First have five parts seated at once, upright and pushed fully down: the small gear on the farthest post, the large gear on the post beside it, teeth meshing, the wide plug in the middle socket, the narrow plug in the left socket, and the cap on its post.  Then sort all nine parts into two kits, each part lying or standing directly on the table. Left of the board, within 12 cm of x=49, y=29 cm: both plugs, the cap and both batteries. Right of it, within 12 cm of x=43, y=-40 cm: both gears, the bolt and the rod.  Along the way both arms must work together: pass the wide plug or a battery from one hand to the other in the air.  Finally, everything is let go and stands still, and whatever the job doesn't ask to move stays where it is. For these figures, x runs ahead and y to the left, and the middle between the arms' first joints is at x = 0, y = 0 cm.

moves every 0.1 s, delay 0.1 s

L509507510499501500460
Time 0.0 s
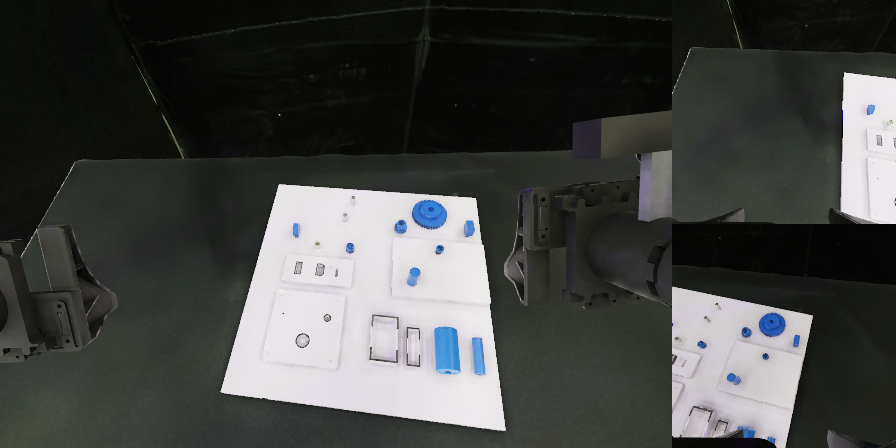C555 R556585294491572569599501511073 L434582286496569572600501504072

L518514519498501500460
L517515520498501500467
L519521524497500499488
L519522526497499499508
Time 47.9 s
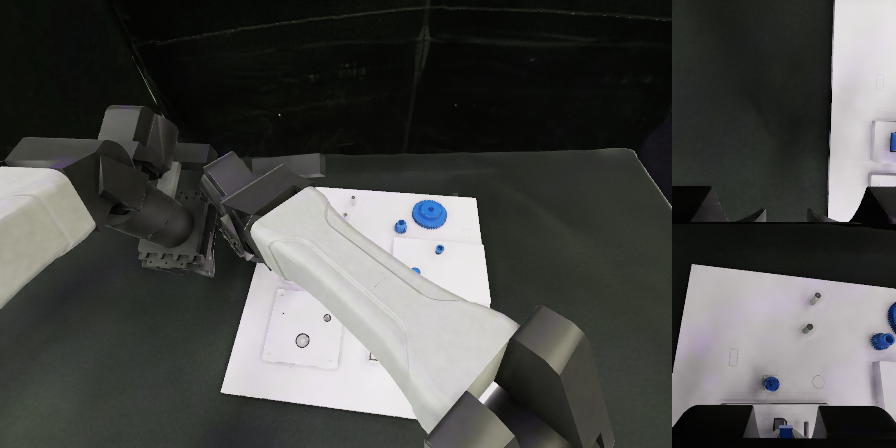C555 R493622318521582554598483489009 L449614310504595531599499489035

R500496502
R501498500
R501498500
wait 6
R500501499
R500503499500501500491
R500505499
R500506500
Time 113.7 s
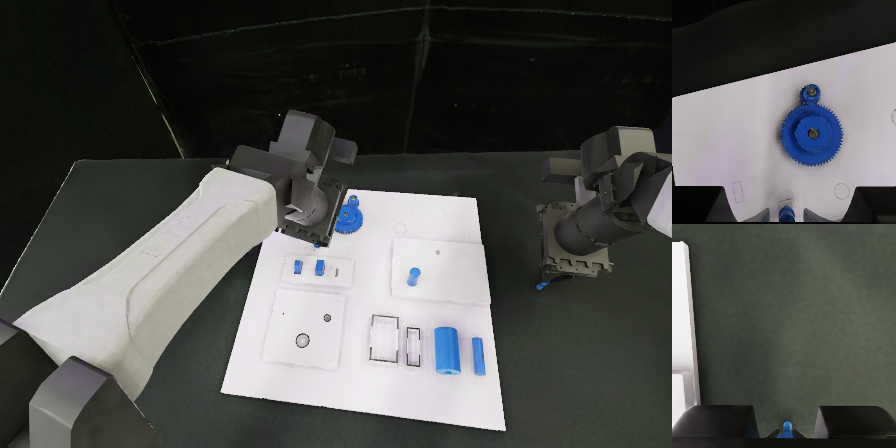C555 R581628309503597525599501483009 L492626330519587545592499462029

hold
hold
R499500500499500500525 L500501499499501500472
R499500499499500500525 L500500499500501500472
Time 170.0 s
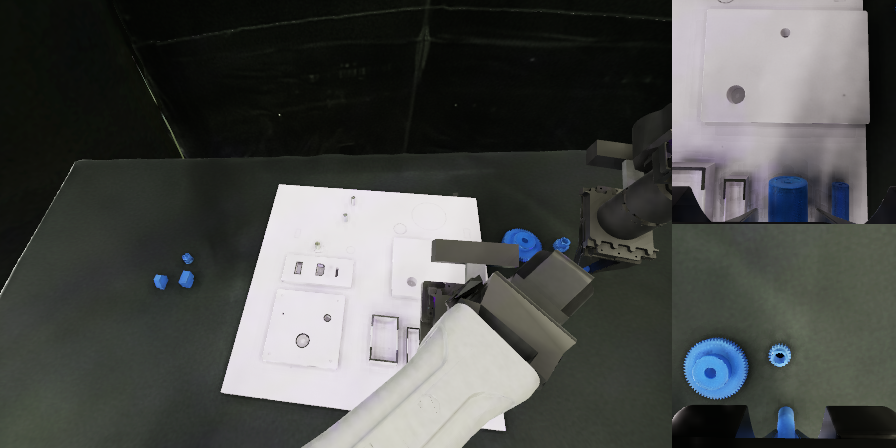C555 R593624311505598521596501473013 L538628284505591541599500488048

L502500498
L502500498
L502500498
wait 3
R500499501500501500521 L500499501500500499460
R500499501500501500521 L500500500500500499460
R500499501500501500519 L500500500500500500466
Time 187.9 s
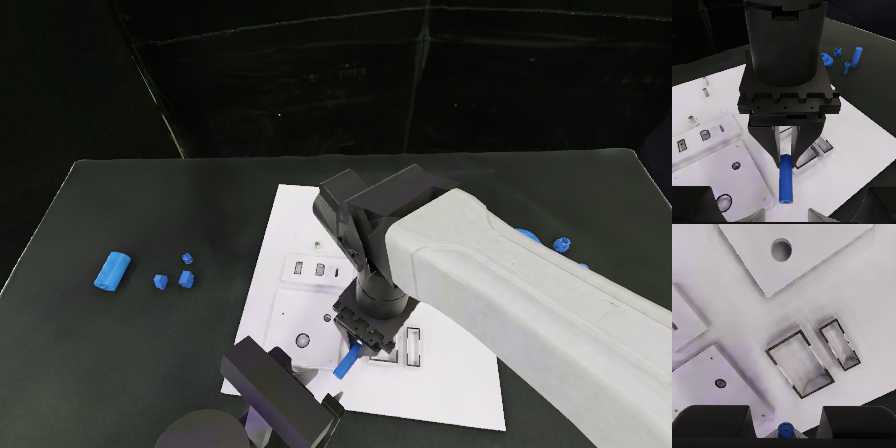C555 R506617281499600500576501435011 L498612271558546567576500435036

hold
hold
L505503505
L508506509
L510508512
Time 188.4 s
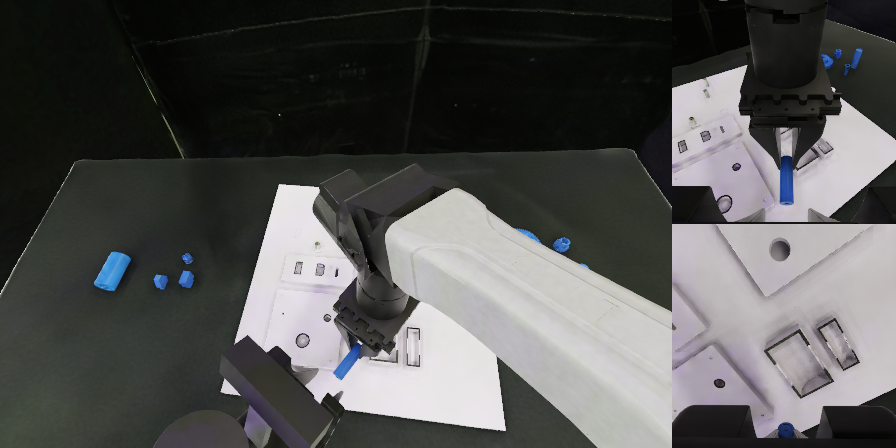C555 R506617281499600499576501435011 L498611271558545568576500435036

L509508511
L510502511
L511498512
L511497514
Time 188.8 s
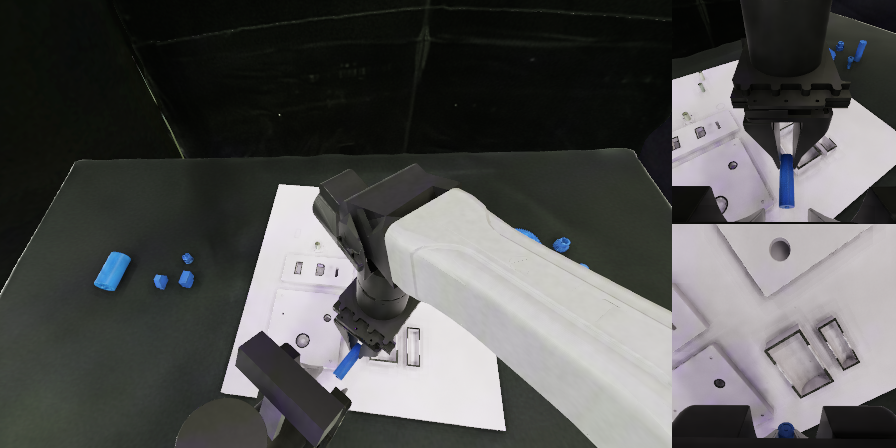C555 R506617281499600499576501435011 L499615273558547567576499435036

L510497512
L510497512
L510498513
L510498512
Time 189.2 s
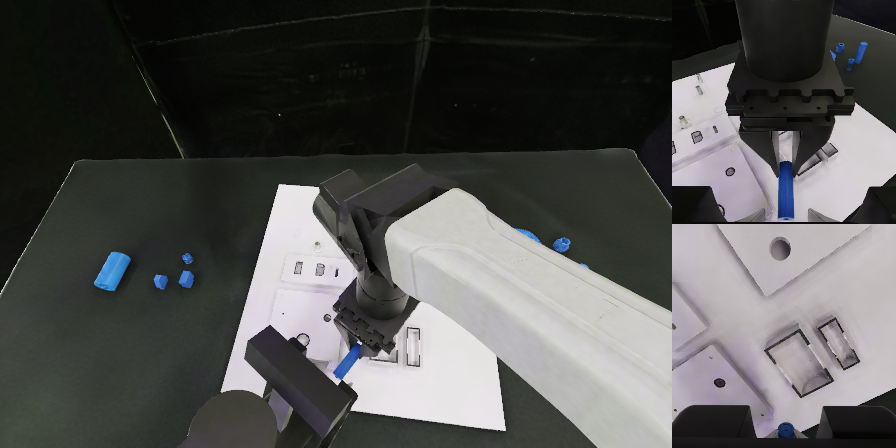C555 R506617281498600499576501435011 L501616274558547567576500435036

L508497510
L506496508
L506496508
L506496508
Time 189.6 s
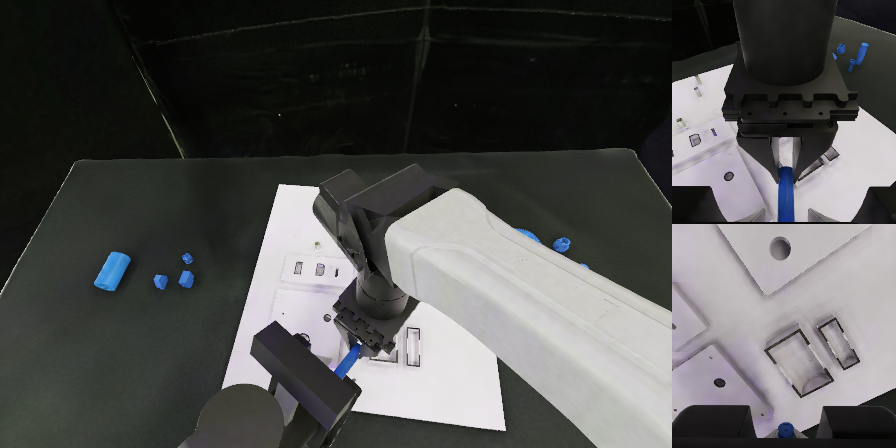C555 R506617281498600499576501435011 L502616275558546567576500435036

L506497507
L504497505
L502499503
hold
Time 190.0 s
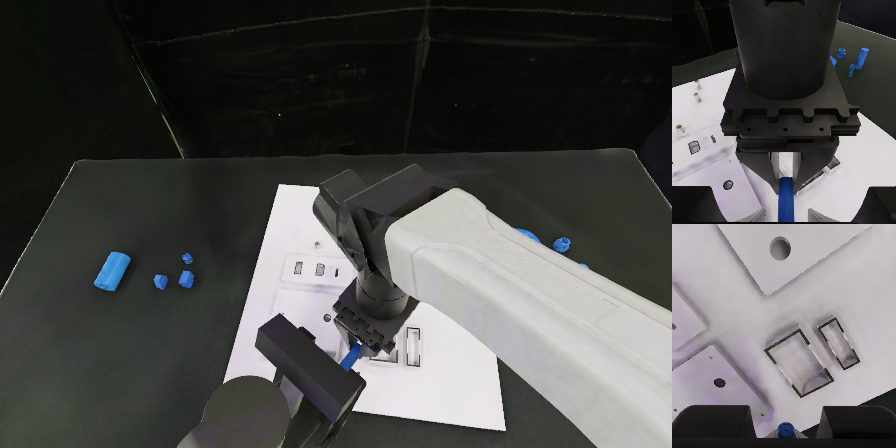C555 R506617281498600499576501435011 L503615277558545567576500435036

hold
hold
hold
hold
L500500500500501500464
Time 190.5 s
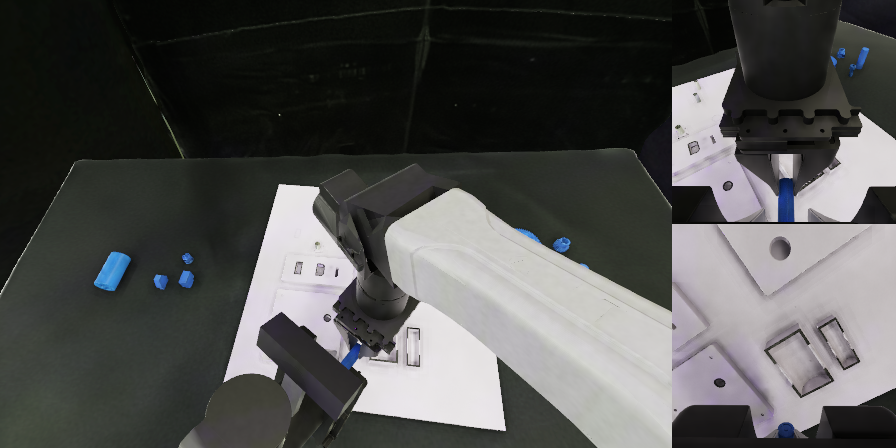C555 R506617281498600499576501435011 L503616277558546567576500435036

L500500500500501500464
L500500500500501500479
L499500500500500501490
L500500499500501501490
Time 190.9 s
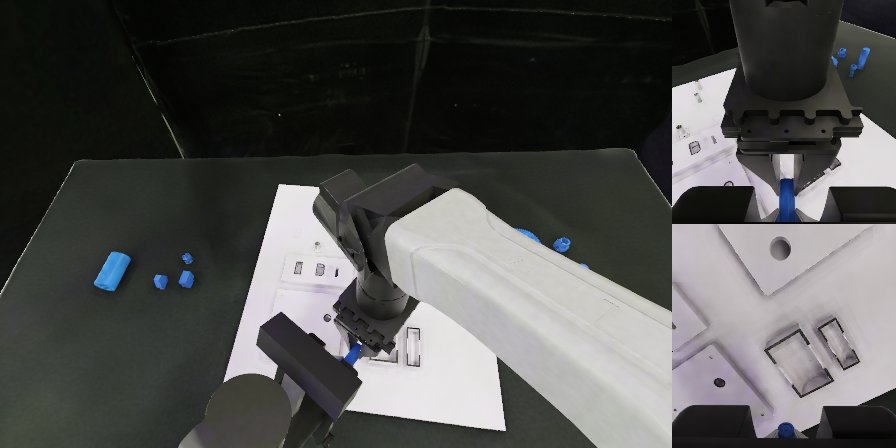C555 R506617281498600499576501435011 L503616277558546567576500435011

L500500500500500501490
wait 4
R500500500501500500533
R500500500501500500533
R500500500501500500529
R500500500500500500508 L498504497
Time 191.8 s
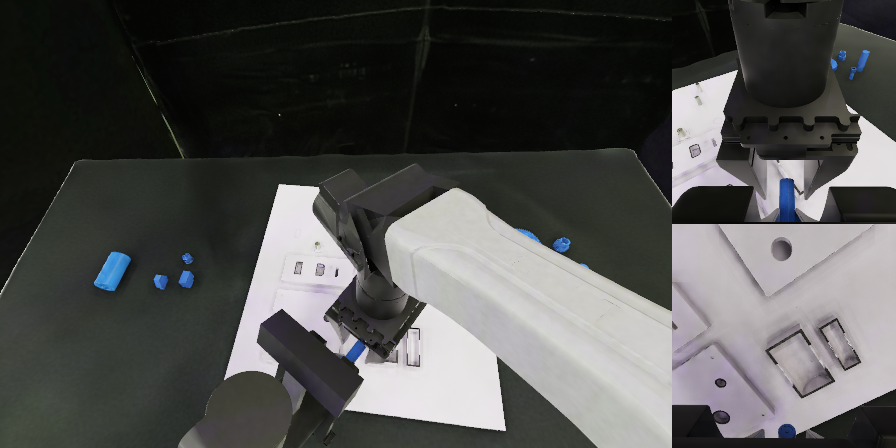C555 R506617281498600500576501435041 L504615278558545568576500435011

L498505497
L498505497
L498505497
L498505497
R508497507 L488505490
R516495516500499499500 L477505483499498501490
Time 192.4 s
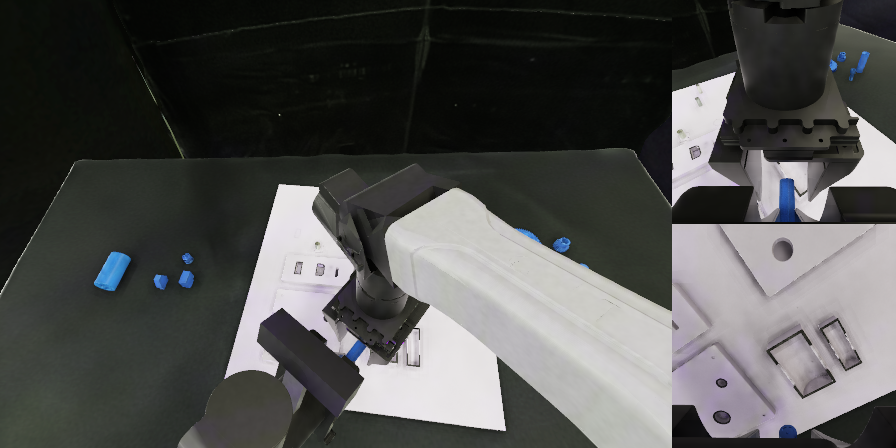C555 R506617281498600500576501435045 L504615278558545568576500435011

R526492520502499498500 L463504488500494500490
R537491521502498496500 L456499499501490500490
R534494511501497495500 L462498507501489500490
R534492506502496494500 L462500508499489500490
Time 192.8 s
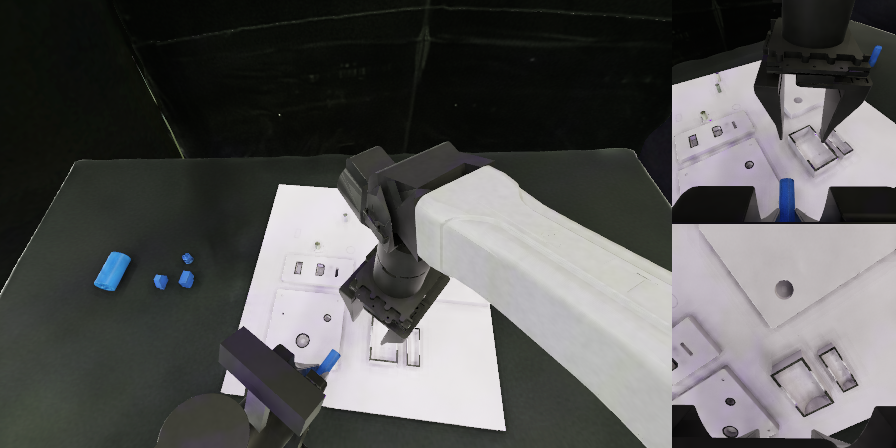C555 R512616288497600503575504434045 L494615276554545572580500440011

R536491503504495493500 L460503508499489501490
R540488502506495492500 L452504511498486501490
R536488500505496493500 L464504506499490501490
R537487501507496492500 L467504505499491500490
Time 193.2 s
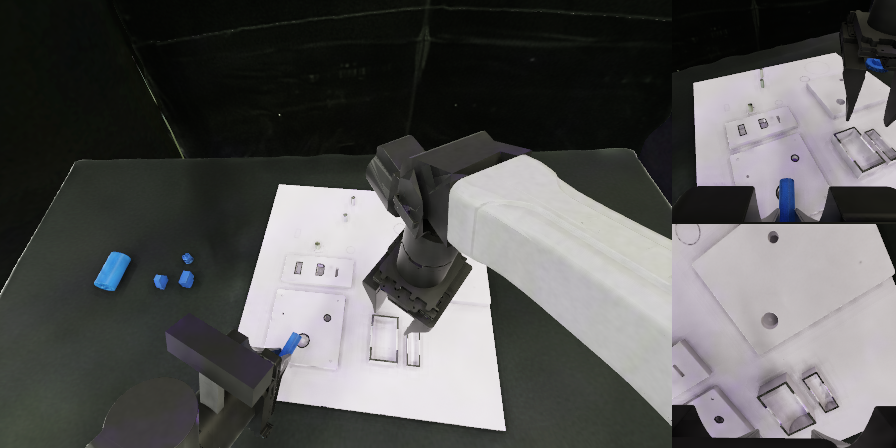C555 R520615290500600504576503436045 L481615281543544579588500452011

R538489502507496492500 L464504506499490500490
R542490502508495492500 L457502509499488500490
R536490503507496493500 L466501506499491500490
R536489505508496493500 L469501505499492499490
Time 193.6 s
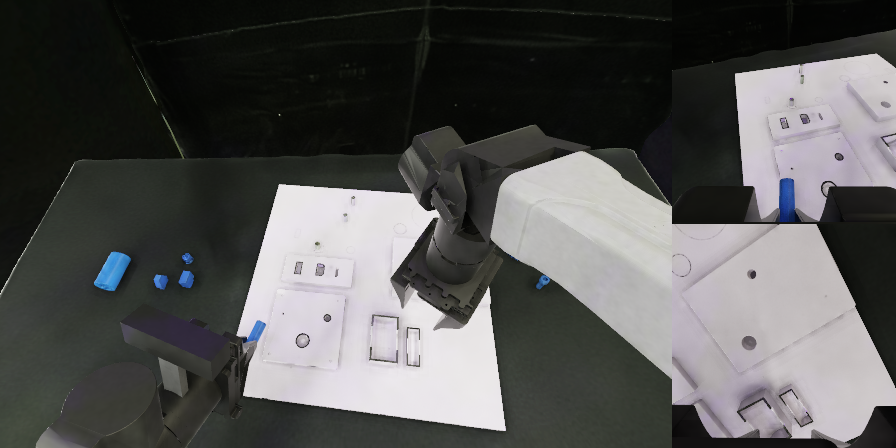C555 R529613291504600509578503437045 L469616286531545584593501464011

R536489505509496492500 L468501506499492499490
R540490505509496492500 L460501509499489499490
R534491504507497493500 L469501507499492500490
R535490505508496493500 L471501508500492500490
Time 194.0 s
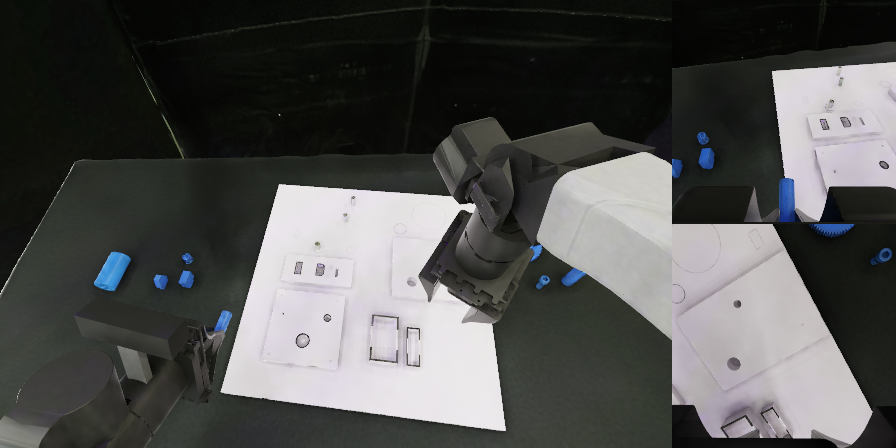C555 R538611293507599515579503439045 L457616289521545587597501477011

R536490504508496492500 L469501511500492499490
R540489503508496492500 L461499515500489499490
R534490503507497492500 L470495515502491499490
R532490504507496492500 L472489518504492499490
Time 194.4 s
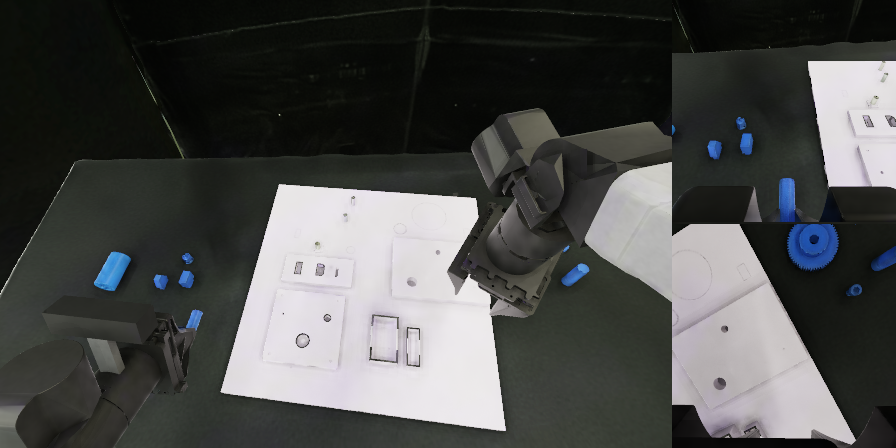C555 R547609294510597520580504441045 L446619291510549587599500489011

R530492503507496493500 L468487520505491499490
R532492502507496493500 L459487523505488499490
R528492501506497493500 L468486521505491500490
R527491501506498493500 L469486522506491500490
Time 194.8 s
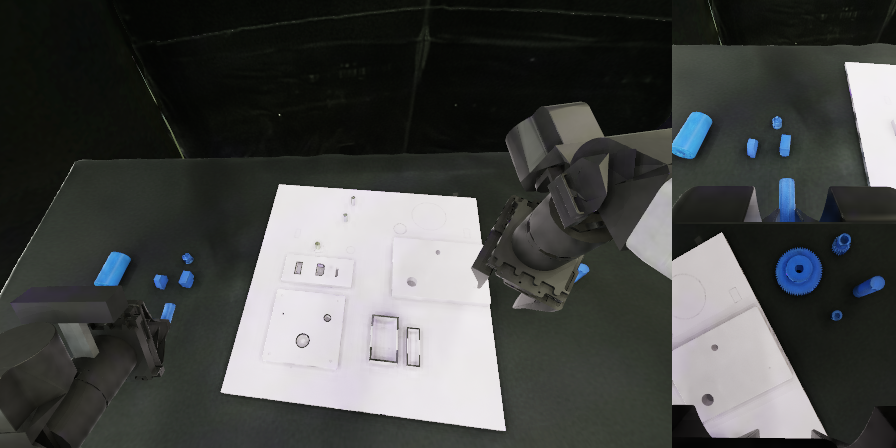C555 R554608296513596525582504443045 L435620294500550586600500500011

R524492501505497493500 L466486523507490500490
R525492500505498494500 L459487524506487500490
R526492500505498494500 L461492522506488501490
R525492499505498494500 L469495520507490501490
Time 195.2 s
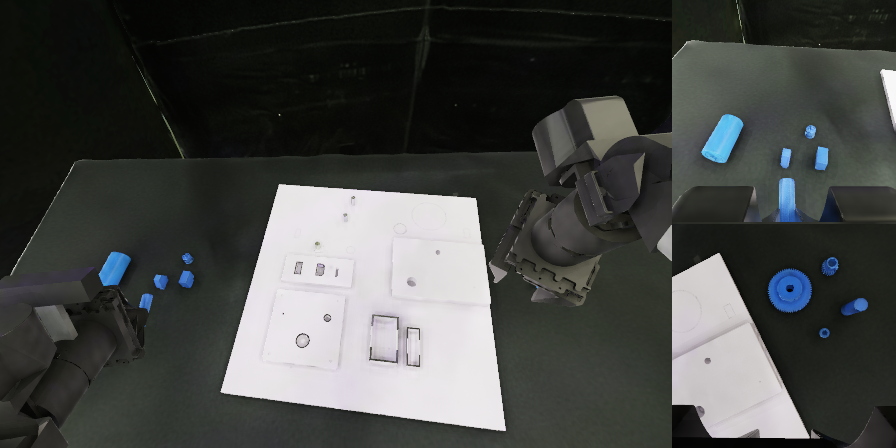C555 R559607297515595529583504444045 L426620298492551586600500510011

R521493498504498494500 L474498517507492501490
R518493498504498494500 L480499514507493501490
R516494498503499494500 L484497514507494501490
R516494497503499495500 L487496513508495501490
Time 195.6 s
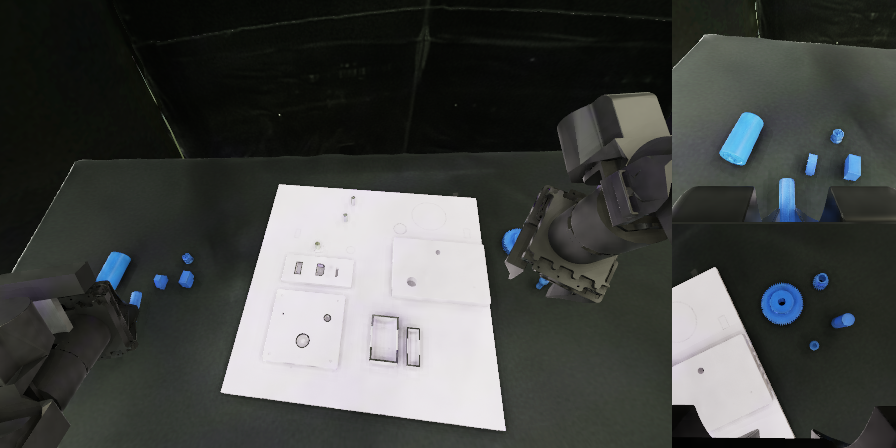C555 R563606298516593532584504446045 L420625301486551585599501515011

R514494496503500495500 L489494511507496500490
R514494496503500495500 L490495509507496500490
R513494496502500495500 L491497507506496500490
R514494496502500495500 L492499506505497500490
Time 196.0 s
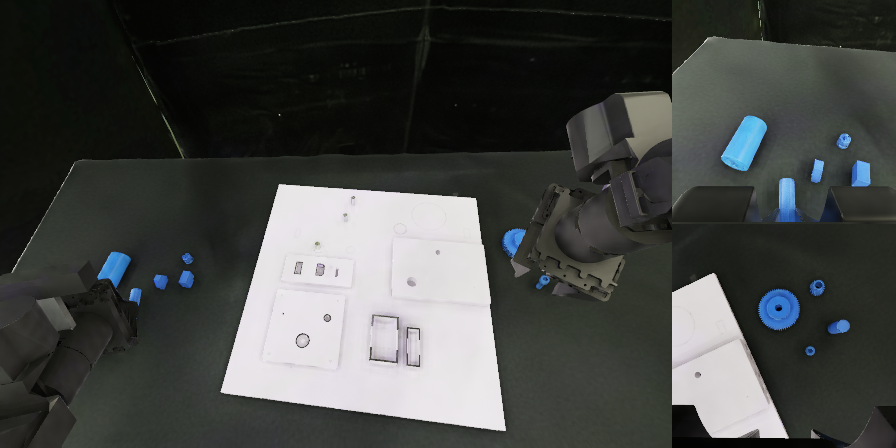C555 R565605299517593533584504446045 L419626303485549586599501516011

R514494496502500496500 L493502504504497499490
R514494496503500496500 L493502503504497499490
R512494496502500496500 L493501502504497499490
R510495495502500496500 L494500501504497499490
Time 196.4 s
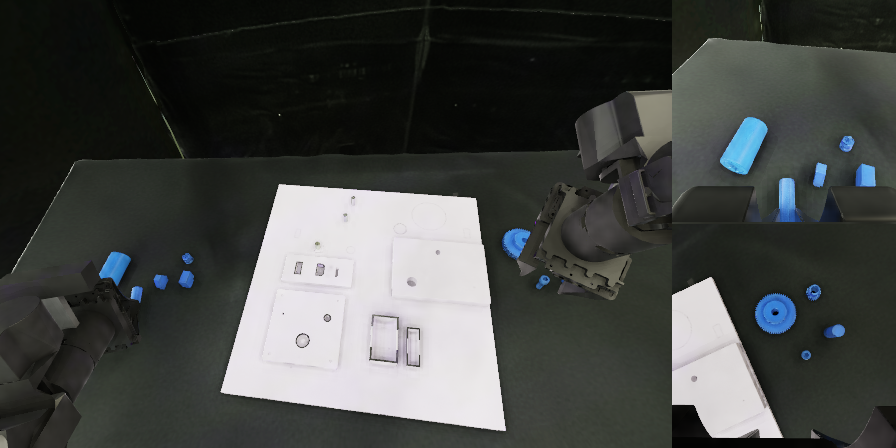C555 R567605299518592534584504446045 L418627304485548586599501517011

R508495495502500496500 L495499500504497499490
R508495495502500496500 L495499500503497499490
R508495495501500496500 L495499500503497499490
R508495494501500496500 L495499500503497499490
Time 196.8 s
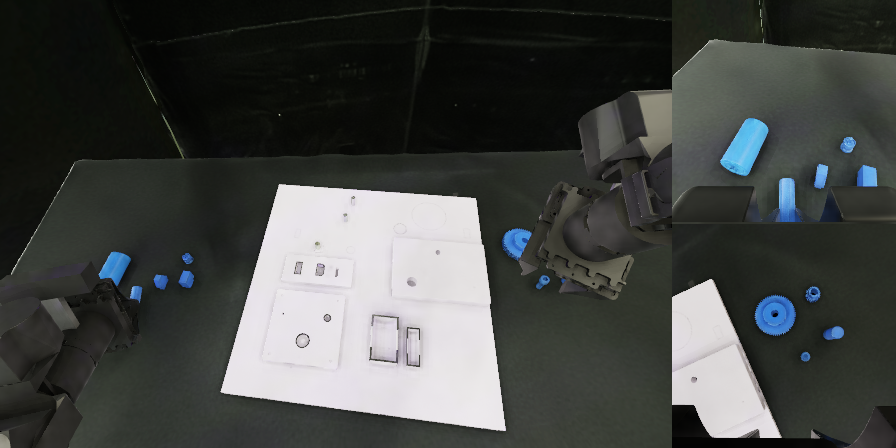C555 R567605299518592535585503447045 L418627304484547587599501517011

R507496495501500497500 L496499500502497499490
R506498496 L497499500
R503500498 L498499500
hold
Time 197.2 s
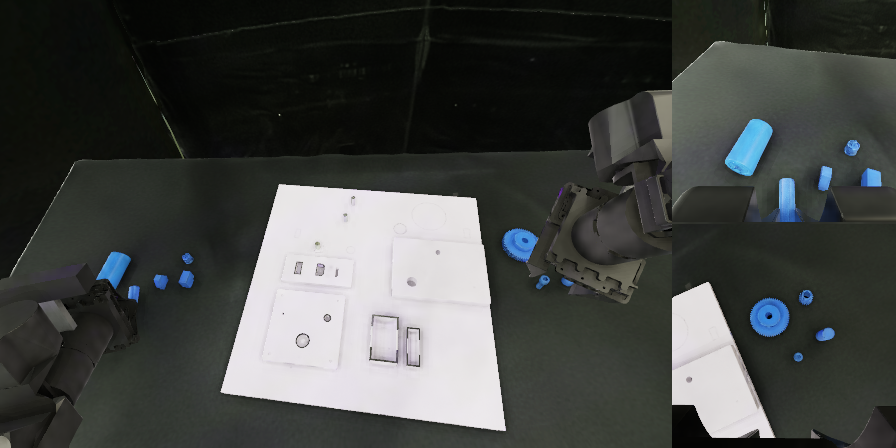C555 R569604298520591536585502447045 L417627304483546587598500519011

hold
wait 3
L501504500
L501507500
L501509500
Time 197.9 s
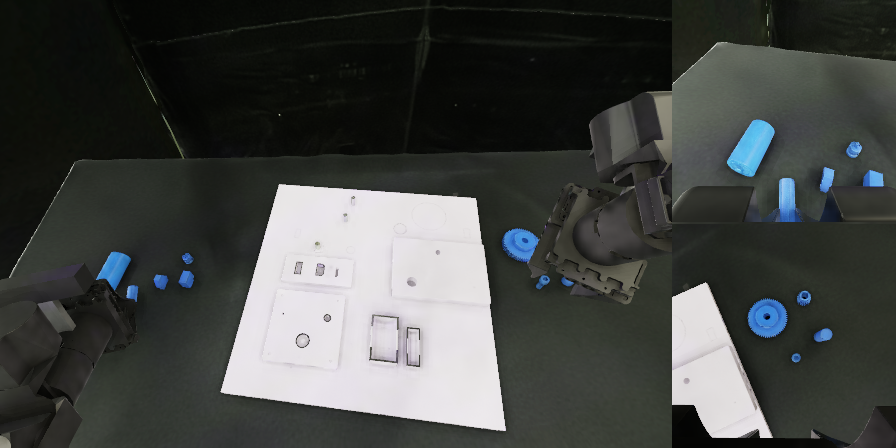C555 R569604298521591536585501447045 L417627304482545587598500520011

L501508500
L501506502
L501502503
L501501502
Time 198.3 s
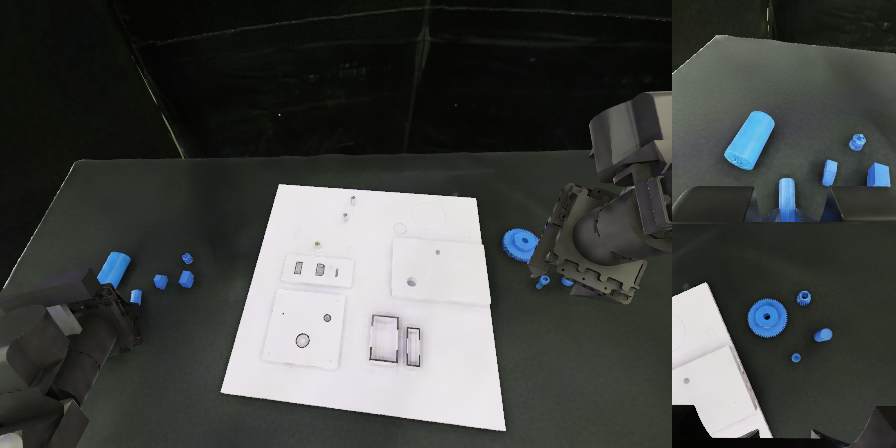C555 R569604298521591536585501447045 L417630304482546587598500520011

L502501500
L502501499
L502501499
L502501500
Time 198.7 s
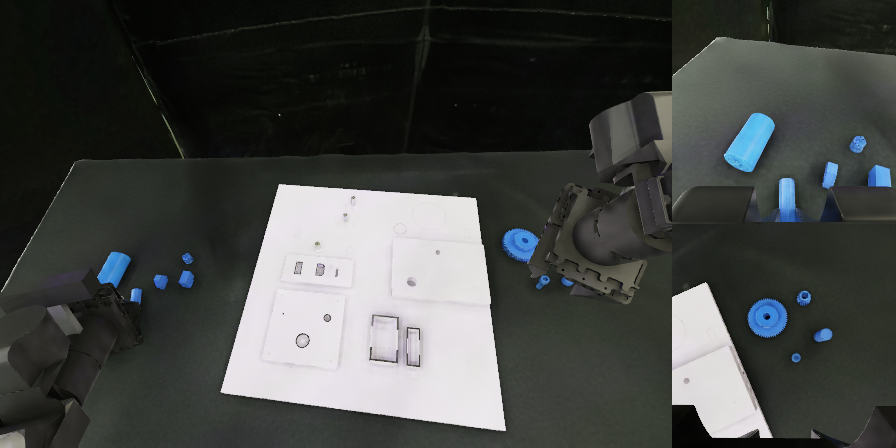C555 R569604298521591536585501447045 L417630304482545587598500520011

L502501500
L502501499
hold
L500501499
L500500499
L500500499499501500525
L501500499499501500525
L501500499499501500523
hold
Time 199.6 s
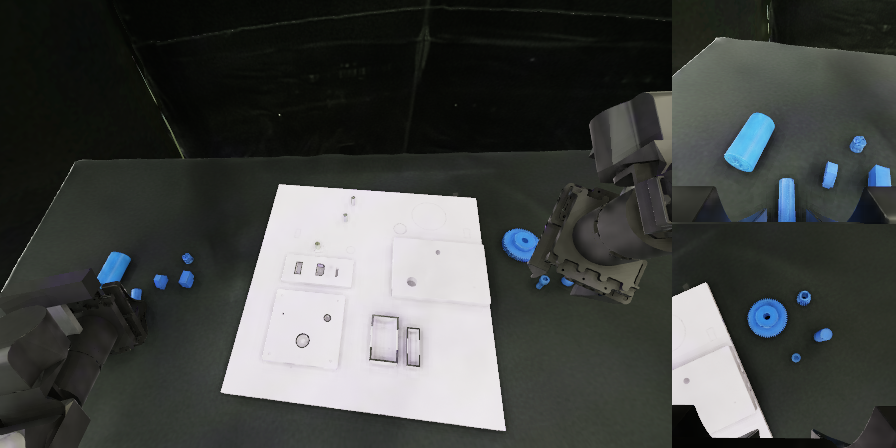C555 R569604298521591536585501447045 L417630304482545587598500520036

hold
hold
hold
hold
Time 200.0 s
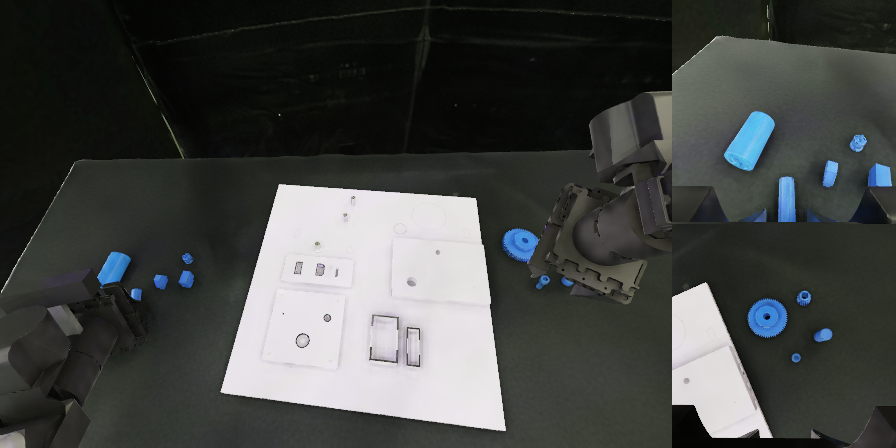C555 R569604298521591536585501447045 L417630304482546587598500520035

L500489501
L500479501
L499469502
L498462506503500501500
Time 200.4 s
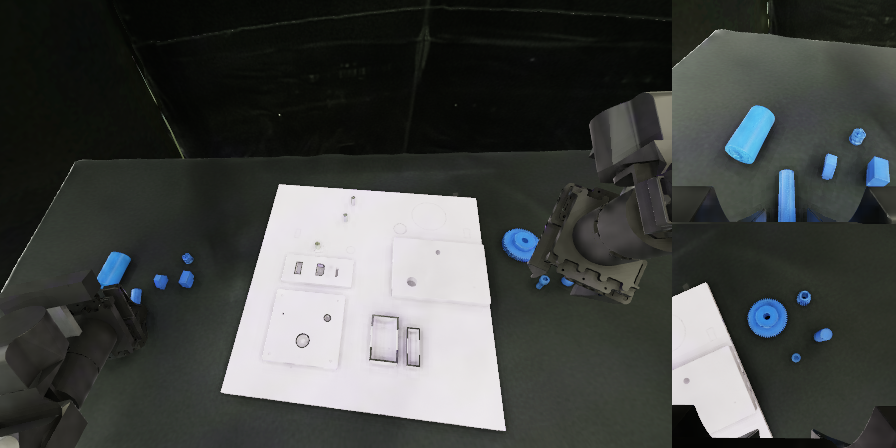C555 R569604298521591536585501447045 L417629302482548586598500520035

L498459504501500500500
L499459500497500499500
L498465492491500498500
L497472485485500497500
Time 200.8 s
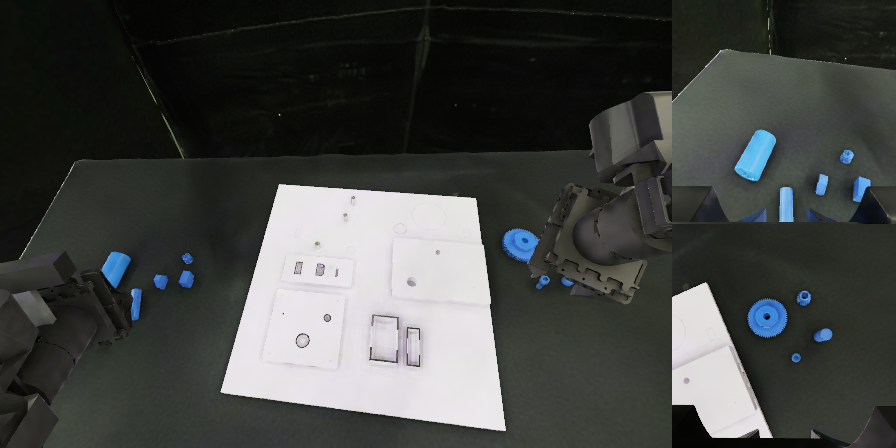C555 R569604298521591536585501447045 L417617303482547586598500520035

L497483480482500496500
L498492476480501495500
L501498477482501496500
L502498480485502496500
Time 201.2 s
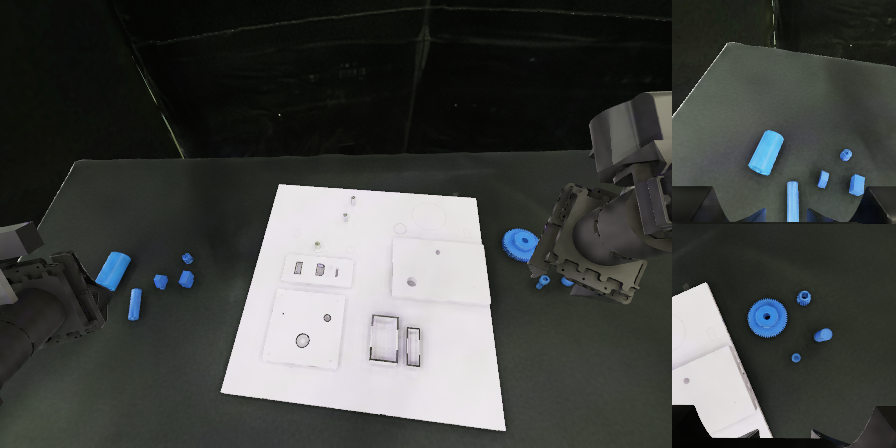C555 R569604298521591536585501447045 L415610299482559579598500522035

L502495485489502497500
L500491490493502498500
L499488495496502499500
L500487498
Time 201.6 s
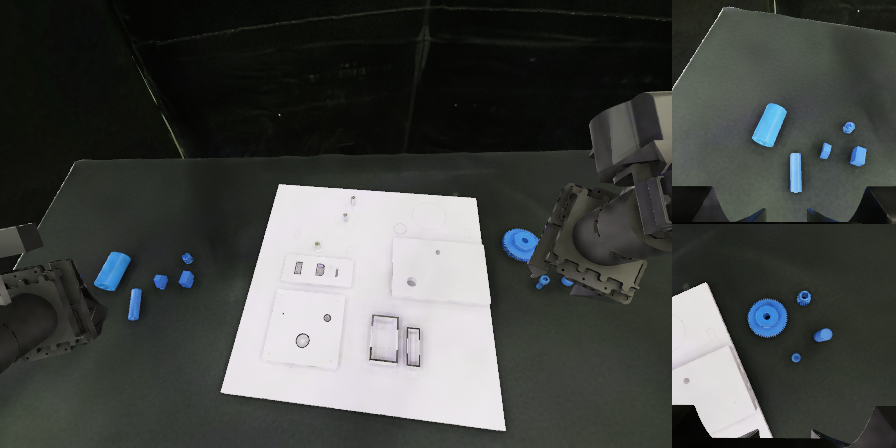C555 R569604298521591536585501447045 L416612293484570569598501522035

L500487501
L499487503
L499486506503502500500
L498485507504502500500
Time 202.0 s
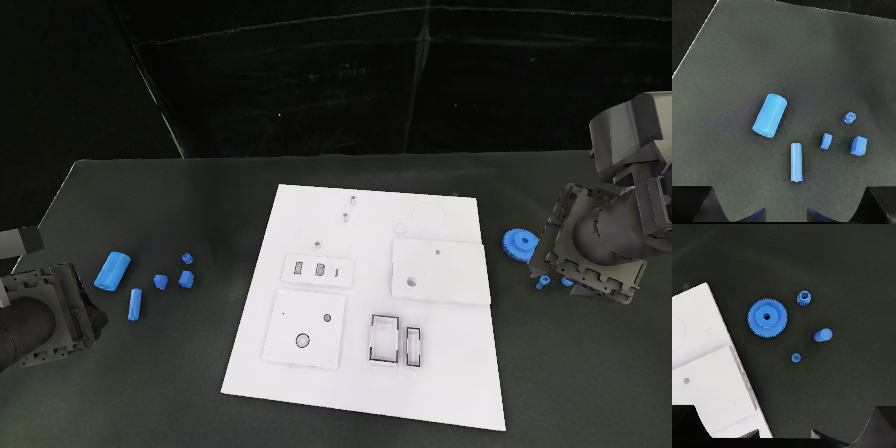C555 R569604298521591536585501447045 L416612292485573567598501521035

L498486507504501500500
L499491504
L500497502
hold
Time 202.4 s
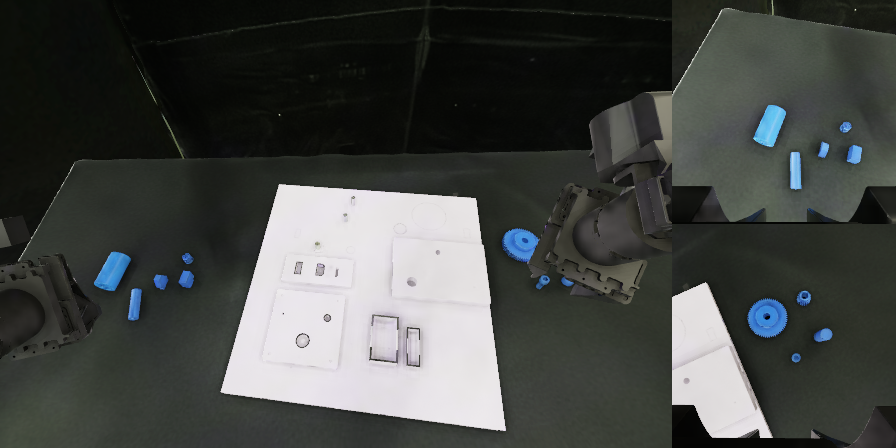C555 R569604298521591536585501447045 L415608293486571569598500520035

hold
hold
hold
hold
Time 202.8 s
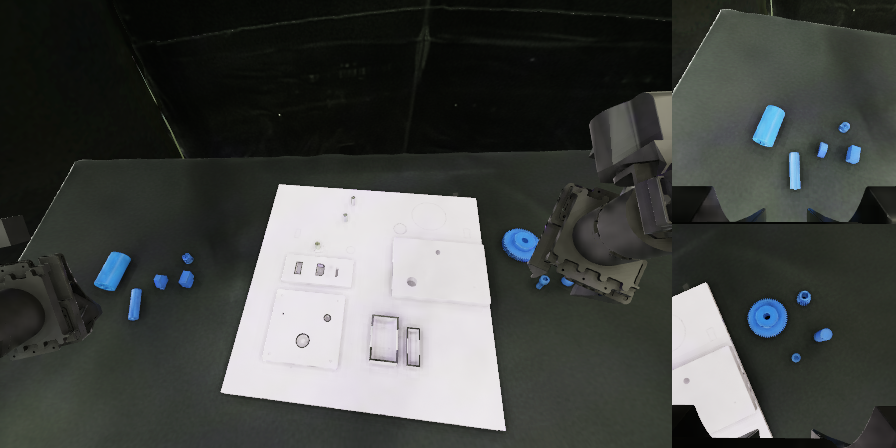C555 R569604298521591536585501447045 L416608293486571569598500520035

hold
hold
hold
hold
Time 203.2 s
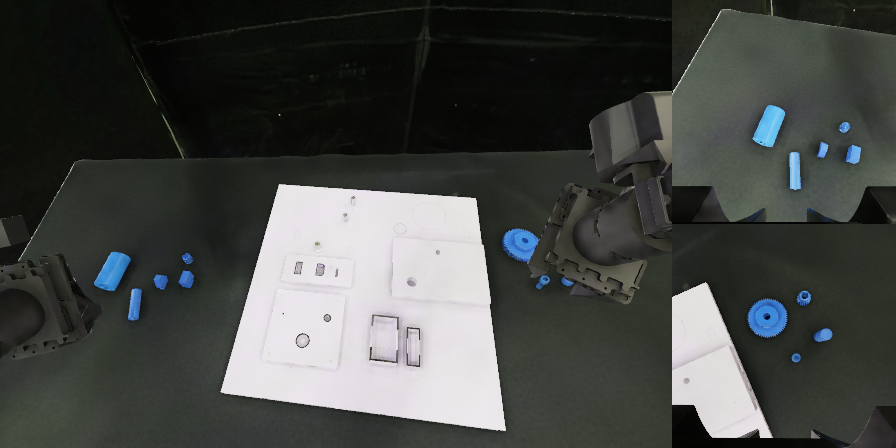C555 R569604298521591536585501447045 L416608293486571569598500520035

hold
hold
hold
hold
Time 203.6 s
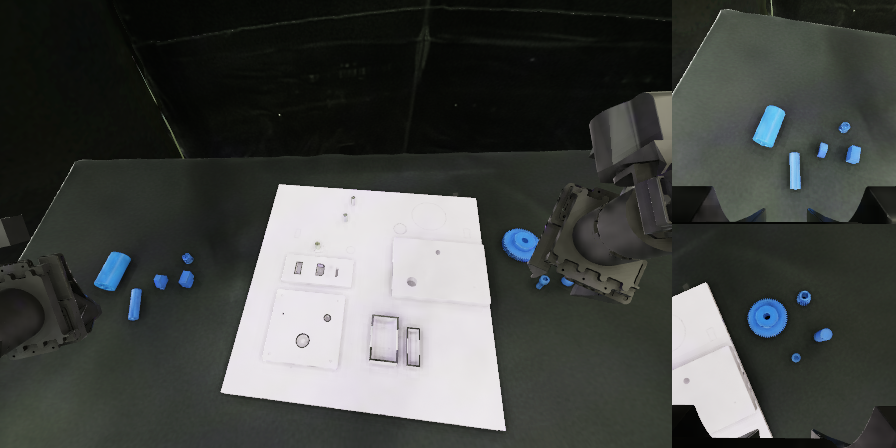C555 R569604298521591536585501447045 L415608293486571569598500520035

done
